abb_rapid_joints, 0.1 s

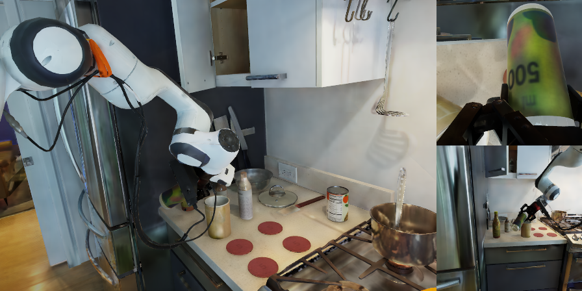R joints -2 25 -1 -112 71 126 -38, 653 119 181, 24 75 -62, 18 60 78, 63. Camera -1 -569 565, 75 62 -25, 62 -78 -9
MoveAbsJ [-2.2,24.5,-1.0,-111.8,70.8,125.7,-38.0], vmax, fine, tool0;
g_MoveTo 63.3;

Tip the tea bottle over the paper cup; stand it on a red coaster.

MoveAbsJ [-6.3,27.8,-0.4,-109.1,75.8,115.2,-31.6], vmax, fine, tool0;
g_MoveTo 23.1;
